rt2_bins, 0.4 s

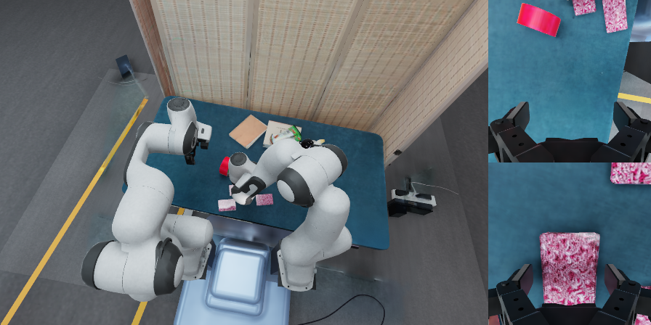R 307 59 26, 0 0 -100, -98 -19 0, 72. L 334 253 314, 1 1 -100, -100 0 -1, 85. Camera -169 12 1244, 46 2 -89, 9 -100 2

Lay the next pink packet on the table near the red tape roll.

0 116 118 189 129 127 128 16 128 128 128 128 128 128 0
